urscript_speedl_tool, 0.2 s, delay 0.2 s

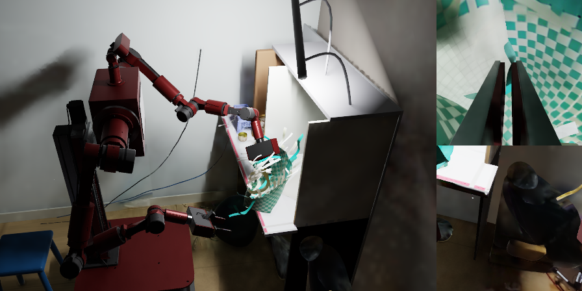R 25 1177 1149, 91 39 13, 24 -27 -93, 92. L 237 1188 1511, 24 74 -63, 71 -58 -41, 4. Camera 1291, 0 56 83, 100 0 0

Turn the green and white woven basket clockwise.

speedl(in_tool([0.000, 0.000, 0.000, 0.00, 0.00, 0.00]), a=5) # right
rq_move(1) # right
speedl(in_tool([0.000, 0.000, 0.000, 0.00, 0.00, 0.00]), a=5) # left
rq_move(211) # left
